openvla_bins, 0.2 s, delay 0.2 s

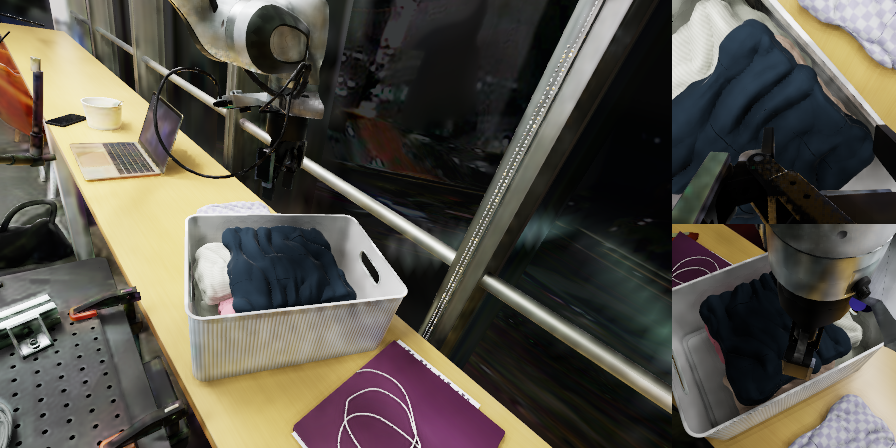R -119 -68 688, -21 86 46, 36 -37 86, 72. Camera 548, 21 -84 -49

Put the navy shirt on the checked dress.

137 135 112 128 129 128 210
